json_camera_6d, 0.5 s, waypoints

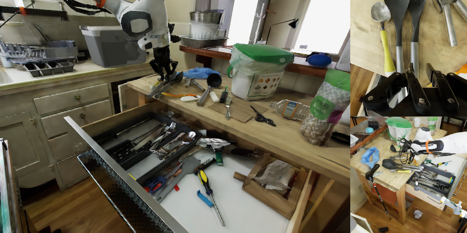R -44 -186 848, 10 70 70, 93 19 -32, 31. Camera 310, 5 -88 -47
{"arm": {"position": [-0.044, -0.186, 0.848], "rotation": [0.359, -0.686, 0.633, 0.928, 0.186, -0.324], "gripper": 0.031}}

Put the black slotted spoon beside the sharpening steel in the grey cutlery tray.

{"arm": {"position": [-0.040, -0.196, 0.863], "rotation": [0.383, -0.685, 0.620, 0.920, 0.222, -0.324], "gripper": 0.031}}
